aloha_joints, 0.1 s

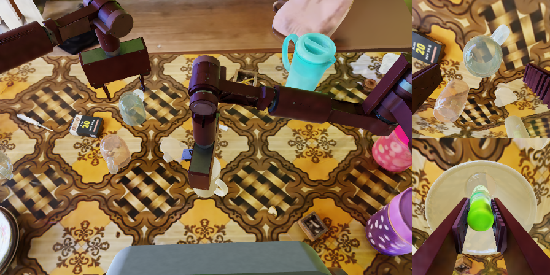R joints -10 91 12 -86 79 102 6, 366 -1 114, 0 -1 -100, 98 -19 1, 21. L joints -14 73 17 -70 -107 83 -68, 608 219 138, -1 0 -100, 31 -95 -1, 91. Camera 23 8 898, 49 -2 -87, -3 -100 0
[-0.244, 1.267, 0.298, -1.226, -1.867, 1.454, -1.191, 0.99, -0.169, 1.595, 0.213, -1.497, 1.379, 1.782, 0.100, 0.23]

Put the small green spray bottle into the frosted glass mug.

[-0.244, 1.267, 0.298, -1.226, -1.867, 1.454, -1.191, 1.00, -0.189, 1.589, 0.196, -1.500, 1.362, 1.760, 0.095, 0.18]
